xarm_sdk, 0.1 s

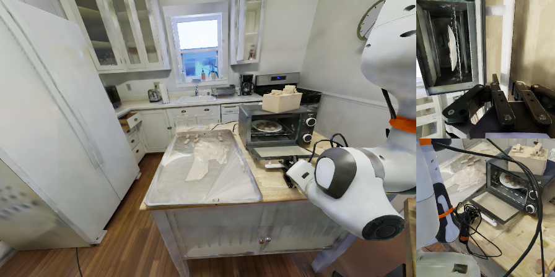R 457 -35 35, 72 -60 -35, -27 23 -94, 22. Camera 298 483 428, 71 -53 -47, -63 -78 -7
arm.set_servo_cartesian([456.6, -35.4, 35.3, -110.5, 0.2, -129.6])
arm.set_gripper_position(210)

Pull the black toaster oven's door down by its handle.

arm.set_servo_cartesian([433.8, -21.5, 51.8, -110.0, 0.1, -130.0])
arm.set_gripper_position(214)
